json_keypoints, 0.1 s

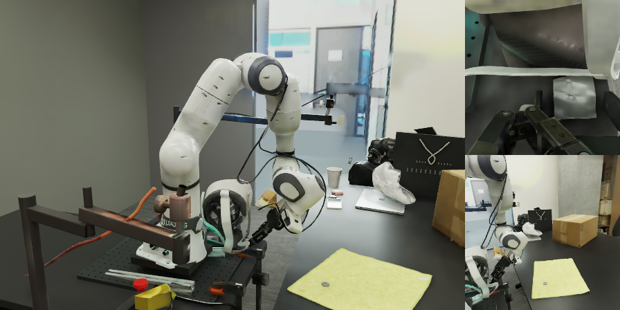R 139 276 14, -70 -2 -71, -3 100 0, 63. Camera 530 -941 613, -35 91 -21, 93 36 0
{"arm": {"points": [223.1, 277.8, 99.0, 140.1, 234.4, 13.4, 137.6, 316.9, 13.7]}}

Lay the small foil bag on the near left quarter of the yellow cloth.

{"arm": {"points": [222.1, 282.6, 94.2, 138.0, 258.2, 9.5, 136.4, 300.1, 9.5]}}
